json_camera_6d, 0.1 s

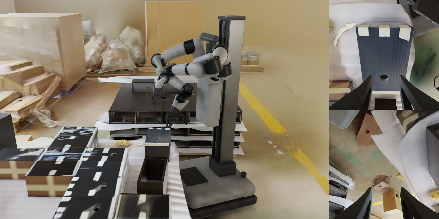R 28 100 1937, -35 85 40, -44 24 -87, 35. L -32 0 1774, 1 94 34, 100 1 -4, 35. Camera 851, 0 -94 -34
{"right": {"position": [0.028, 0.100, 1.937], "rotation": [0.830, 0.479, -0.287, -0.436, 0.236, -0.868], "gripper": 0.035}, "left": {"position": [-0.032, 0.000, 1.774], "rotation": [0.037, -0.341, 0.939, 0.999, 0.006, -0.038], "gripper": 0.035}}

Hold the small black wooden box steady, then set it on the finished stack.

{"right": {"position": [0.051, 0.119, 1.917], "rotation": [0.863, 0.491, -0.123, -0.286, 0.273, -0.918], "gripper": 0.036}, "left": {"position": [-0.033, 0.019, 1.793], "rotation": [0.034, -0.345, 0.938, 0.999, 0.009, -0.033], "gripper": 0.036}}
